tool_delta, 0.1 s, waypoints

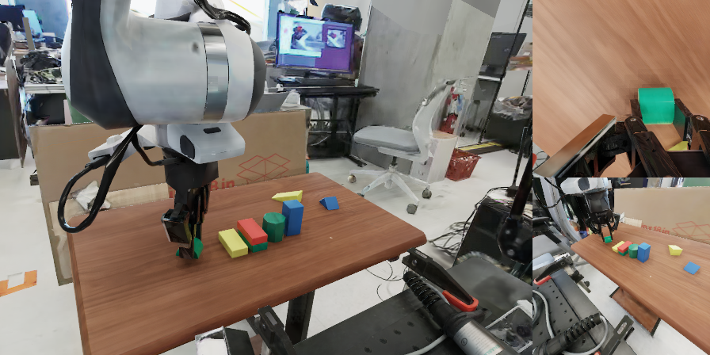R -94 311 436, -1 100 1, 12 -1 99, 30. Camera 339, 3 40 92, 100 -8 0

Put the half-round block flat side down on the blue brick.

R444537460501498479470
